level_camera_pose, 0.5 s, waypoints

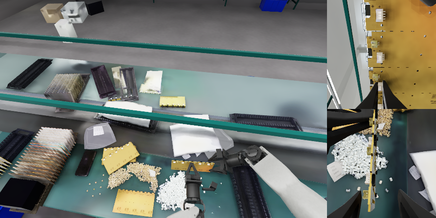R 231 788 314, -77 64 5, 7 0 100, 47. L 131 757 300, 7 2 100, 0 100 -2, 6. Base. Camera 965, 0 76 66, 100 0 0
R558697328423564505507500600047 L533689325507502600500600498006 B500500500

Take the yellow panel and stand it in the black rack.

R558697329423564505507500600047 L533688326507501600500600499000
